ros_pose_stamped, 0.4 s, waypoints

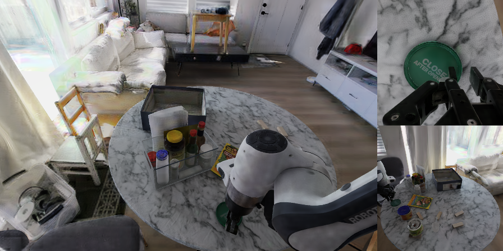R 465 174 38, 0 -1 -100, -50 87 -1, 25. Camera 370 452 604, 59 -51 -63, -62 -78 6
pose: {position: {x: 0.4646, y: 0.1735, z: 0.0378}, orientation: {x: 0.256, y: -0.967, z: 0.003, w: 0.000}}
gripper: {position: 0.0251}

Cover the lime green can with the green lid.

pose: {position: {x: 0.4679, y: 0.1765, z: 0.0168}, orientation: {x: 0.256, y: -0.967, z: -0.002, w: 0.001}}
gripper: {position: 0.0258}
